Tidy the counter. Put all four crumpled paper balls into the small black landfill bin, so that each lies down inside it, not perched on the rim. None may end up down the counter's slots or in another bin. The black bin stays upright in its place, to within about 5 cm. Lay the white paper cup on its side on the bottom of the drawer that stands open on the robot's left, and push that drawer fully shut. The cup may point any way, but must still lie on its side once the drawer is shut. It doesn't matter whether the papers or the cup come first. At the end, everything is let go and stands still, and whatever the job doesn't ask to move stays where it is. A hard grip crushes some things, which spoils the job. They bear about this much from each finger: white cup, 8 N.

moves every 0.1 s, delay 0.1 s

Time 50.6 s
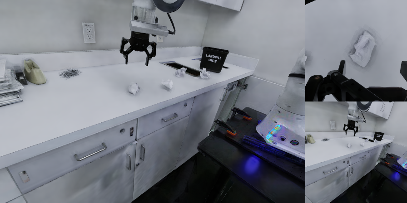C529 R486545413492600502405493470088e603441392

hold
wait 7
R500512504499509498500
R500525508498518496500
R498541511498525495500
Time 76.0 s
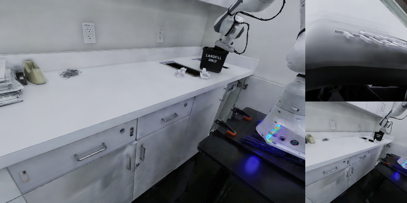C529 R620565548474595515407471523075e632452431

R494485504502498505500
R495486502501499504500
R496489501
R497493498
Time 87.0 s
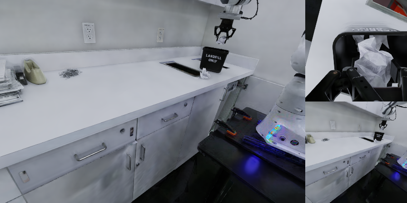C529 R628524540502600502412501548054e631443419

R508548517489500482490
R508548514490500480490
R509541514495501484490
R509534514499502488490
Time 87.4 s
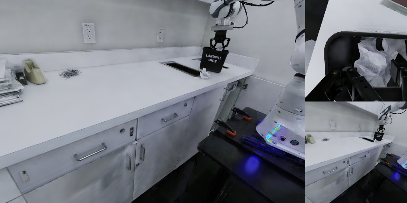C529 R628544542514598487412518544054e626454432

R510523512502503491490
R510515513504502493490
R509501514506502494521
R508491514507502495521
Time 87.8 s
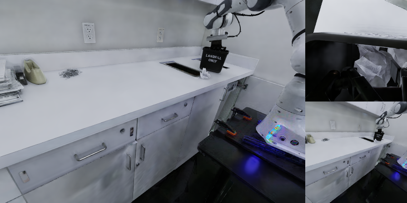C529 R629559542519597482413525543054e623462437

R507484513507502495521
R507481513507502496515
R507480512507502496506
R507480512507502496500
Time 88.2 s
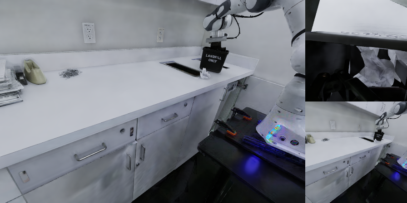C529 R629560542520597483414525544075e622463438

R506482508505501496500
R504486503503501497500
R501492500
R500497498
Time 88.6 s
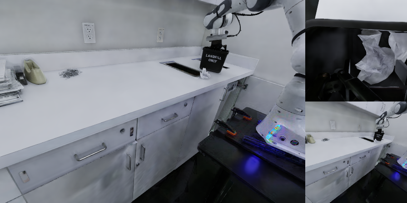C529 R631556545522597488415526546075e622462437

R501501497
R501503497
R501503497
R501502498
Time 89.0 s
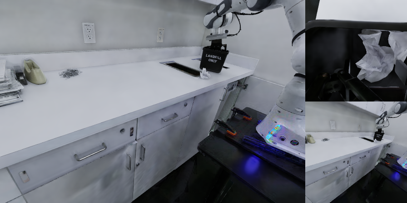C529 R631555545523597488415526546075e622462437

hold
hold
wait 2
R499484500
R499469500
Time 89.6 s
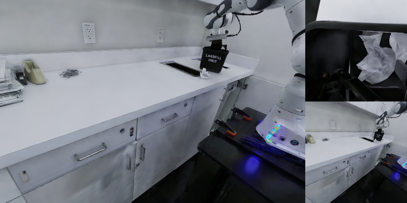C529 R631556545523596488415526546075e622461436

R499444500501499502500
R499425498502500504500
R495417493510500513514
R492416488518501522514
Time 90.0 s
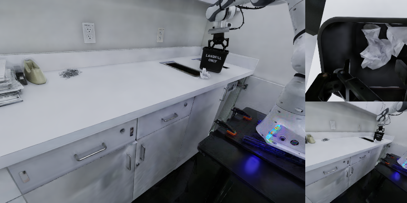C529 R631541546521597492415522548076e624456432

R478451463515507522511
R466485438510512518500
R454519420503517512500
R445537415499519508500
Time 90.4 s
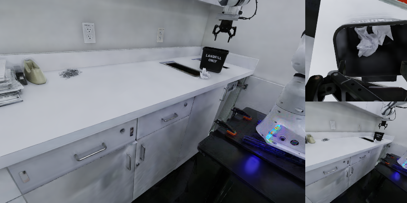C529 R627524539505600506417501556088e630441417

R447543415497520505500
R453541418497521503500
R459535424498521502500
R463530428498520502500
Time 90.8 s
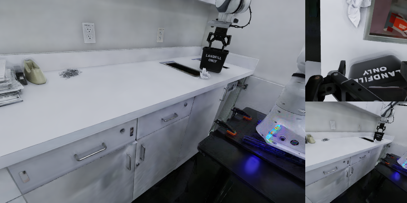C529 R611537515501600502431499572088e633434402

R471522442499517501500
R478516455499513501500
R489507474500509501500
R496501489501506501500
